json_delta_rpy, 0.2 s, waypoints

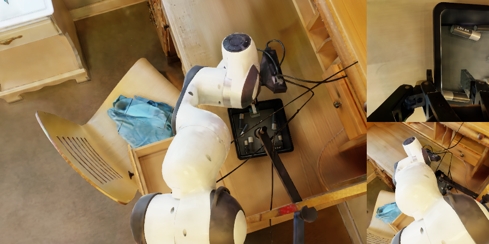R 581 -368 47, -26 -20 -95, -96 12 24, 42. Camera 290 -54 1265, 24 -7 -97, -28 -96 0

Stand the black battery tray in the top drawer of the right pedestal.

{"arm": {"position": {"x": 4.6, "y": -8.6, "z": -16.5}, "rotation": {"roll": -1.0, "pitch": -1.4, "yaw": 0.1}, "grip": 0.02}}
